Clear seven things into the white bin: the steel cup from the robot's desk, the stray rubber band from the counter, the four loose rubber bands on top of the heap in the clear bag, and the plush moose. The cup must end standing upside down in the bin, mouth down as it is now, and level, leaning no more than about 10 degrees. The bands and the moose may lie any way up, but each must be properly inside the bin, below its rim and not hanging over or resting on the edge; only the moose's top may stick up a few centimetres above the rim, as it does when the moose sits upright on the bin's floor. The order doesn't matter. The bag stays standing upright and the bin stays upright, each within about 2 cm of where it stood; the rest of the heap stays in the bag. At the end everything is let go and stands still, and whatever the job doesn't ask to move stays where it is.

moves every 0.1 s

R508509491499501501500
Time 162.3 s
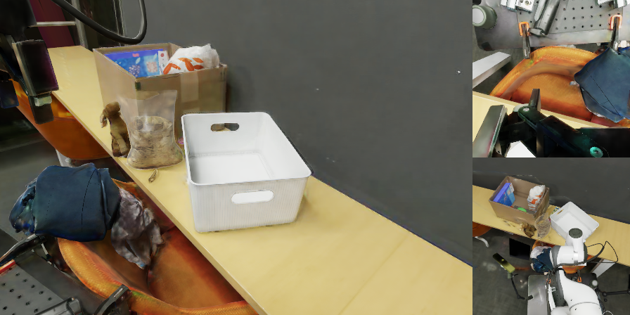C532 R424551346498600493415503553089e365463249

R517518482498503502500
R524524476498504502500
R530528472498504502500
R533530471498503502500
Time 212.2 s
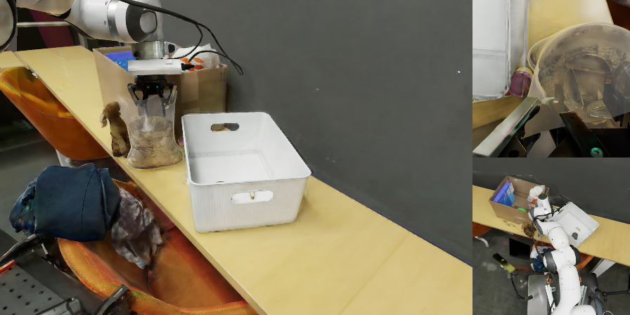C532 R438600458499600499404499470047e405512344

R506513507
R506513507502498499500
R506514507502498499500
R506515507
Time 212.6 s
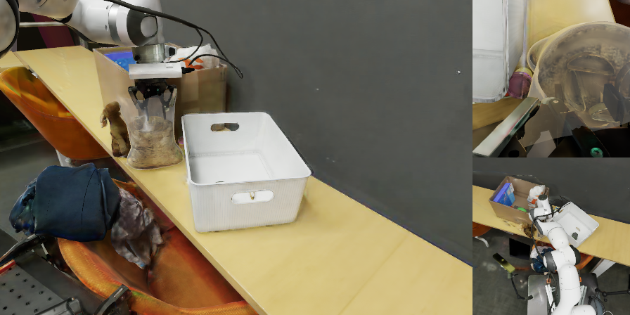C532 R438602458499600499404499470047e405513345

R506514506
R506512505
R506509505
R506506505
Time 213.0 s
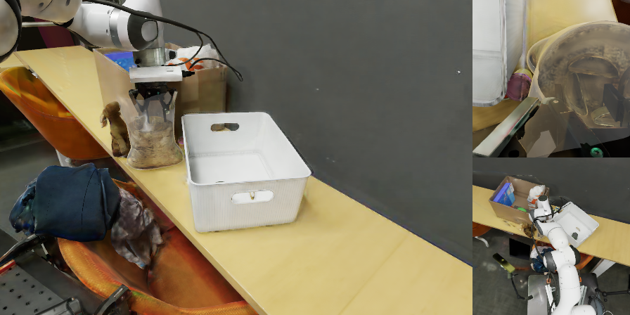C532 R438604458499600499404499470047e405514345

R506505505
R506505505
R505505505
R503504504
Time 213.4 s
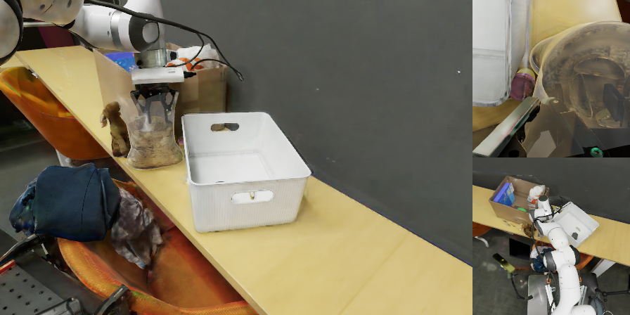C532 R439605459500600500405500469047e406515345

R501502504
R500500503
R499499502
hold
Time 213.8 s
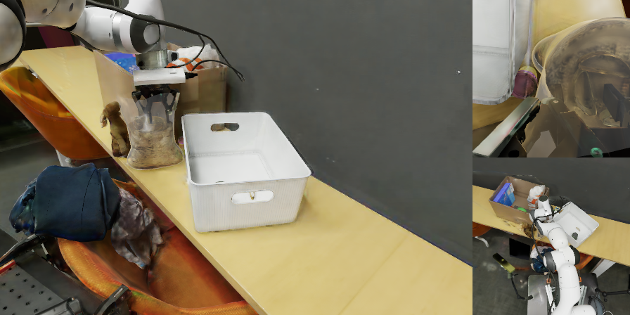C532 R439606460500600501405500469047e406516346

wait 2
R500500498
R500500498
R500500498
R499500498
R499500498
R499500498
R499500498
R499500498
R499500498
R499500498
R499500498
R499500498
R499500498499500501460
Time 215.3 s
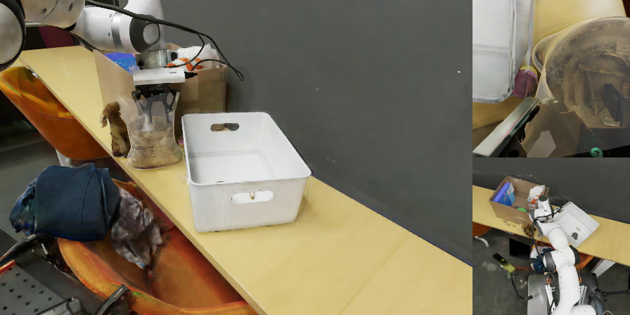C532 R439606460501600501405501469045e405516346

R499500499499500501460
R499499500500500501460
R500499501500500501467
R500499501501500501478
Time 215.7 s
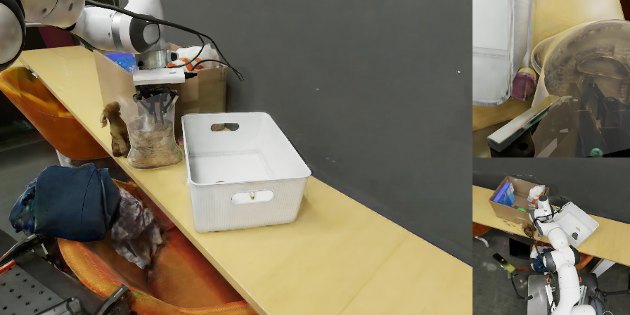C532 R439606459500600500405500469016e405516346

R500499502501500501484
R500499502501500501484
R500499502501500500484
hold
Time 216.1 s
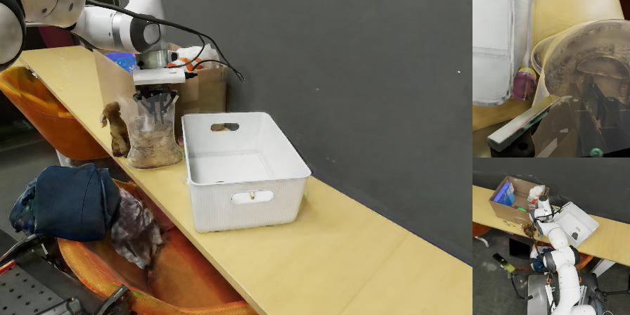C532 R439606459500600500405500469016e406516346

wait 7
R498482501
R497465501
R495444500501499500490
R493430497501500499490
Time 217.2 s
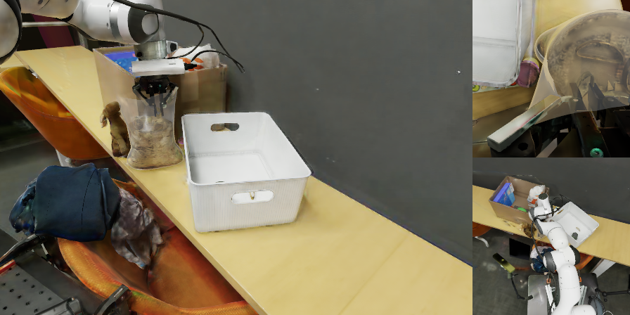C532 R439600462500600503405501469016e405515345

R492422493501500499490
R491419490501500499490
R508434479500501499490
R525449470500502499490
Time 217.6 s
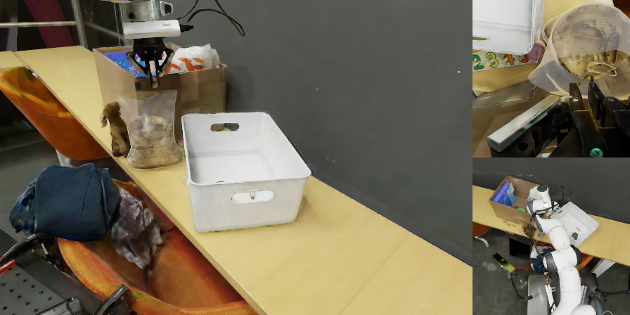C532 R439573463503600509405505468016e404504341

R538474463499503499490
R545493460498503499490
R545504461498503499490
R531507472
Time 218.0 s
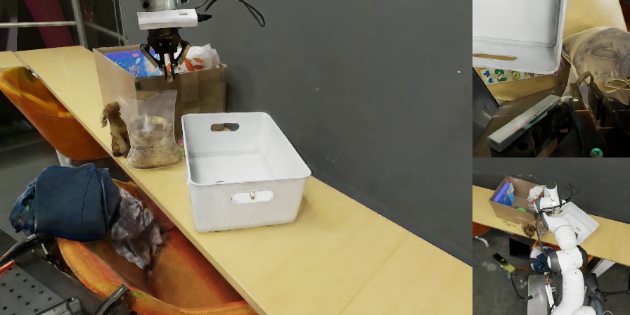C532 R453569455504600509404506471016e408498336

R528508474499502499490
R529507475
R535506473500502498490
R528504477
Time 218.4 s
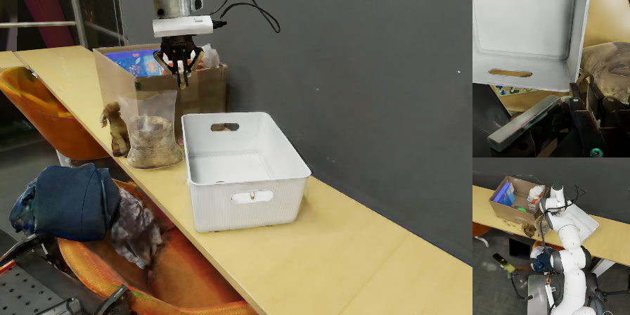C532 R463571450505599509404507473016e411496334

R530505476500503499490
R531507475
R536509474500502499490
R528507478
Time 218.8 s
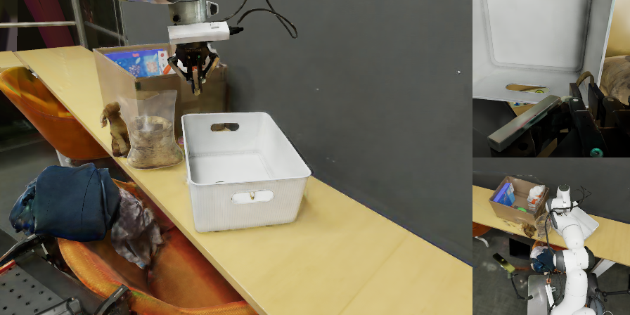C532 R473574444506599509404508475016e414496331

R529510478501502498490
R529512478501502498490
R533515476501503498490
R525511479
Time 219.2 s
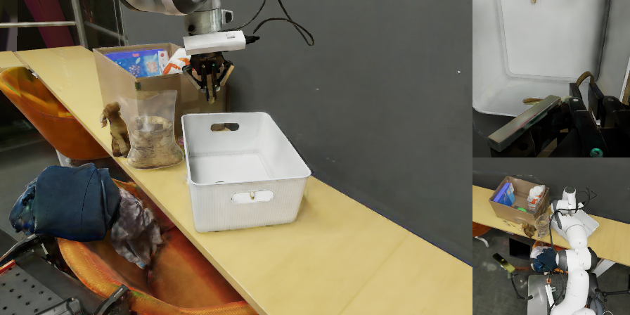C532 R483577440508599511403510477016e417496329

R527514479
R528518480500502499490
R532523479501502498490
R525520484
